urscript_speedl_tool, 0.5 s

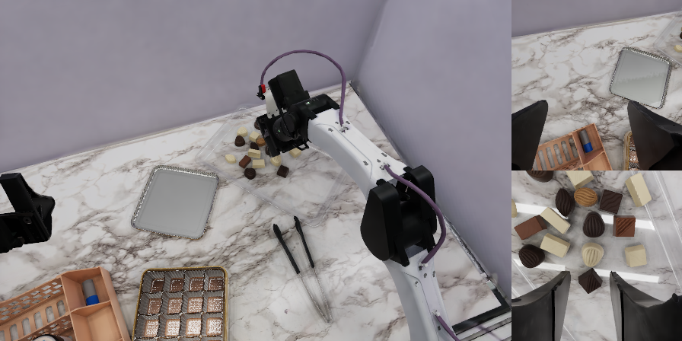R 60 692 498, -26 85 45, 88 2 47, 41. L -350 430 208, -13 42 90, 99 -1 14, 87. Camera 765, 0 85 53, 100 0 0

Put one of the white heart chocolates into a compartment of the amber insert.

speedl(in_tool([-0.021, 0.002, 0.042, 0.03, -0.03, -0.03]), a=5) # right
rq_move(134) # right
speedl(in_tool([0.000, 0.000, 0.000, 0.00, 0.00, 0.00]), a=5) # left
rq_move(0) # left
